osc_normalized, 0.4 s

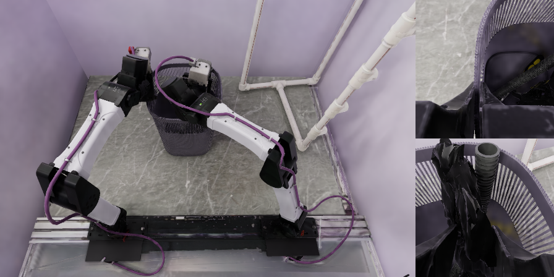R 415 19 276, 93 -25 -28, -27 -96 -4, 40. L 398 192 283, 80 -4 -60, 0 -100 6, 5. Camera -183 19 943, 51 -3 -86, -1 -100 3

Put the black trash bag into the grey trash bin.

[-0.003, -0.001, 0.001, 0.005, -0.006, -0.001, -0.44, 0.000, 0.000, 0.000, 0.000, 0.000, 0.000, 1.00]
